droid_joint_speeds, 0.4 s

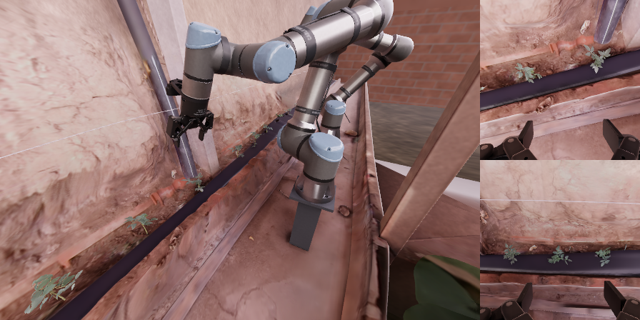R joints -72 -53 -112 -78 81 16, 371 -371 620, 47 -1 -88, -1 -100 1, 88. L joints -33 -77 -119 -64 75 72, 404 548 435, 31 -1 -95, -28 -96 -8, 88. Camera 6 959 690, 39 -77 -50, -89 -46 0

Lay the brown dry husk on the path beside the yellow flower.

[0.00, 0.00, 0.00, 0.00, 0.00, 0.00, 0.00, 0.20, -0.44, -0.16, 0.36, 0.09, 0.55, 0.00]
